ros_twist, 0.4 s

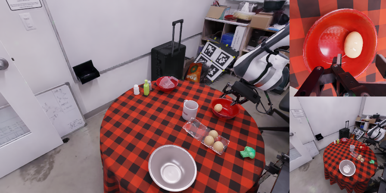R 520 -322 103, 37 6 -93, 91 15 38, 60. Camera 313 486 719, 59 -50 -63, -67 -74 -4

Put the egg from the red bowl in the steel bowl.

twist: {linear: {x: 0.034, y: 0.005, z: -0.073}, angular: {x: 0.00, y: 0.00, z: -0.15}}
gripper: {position: 0.060}
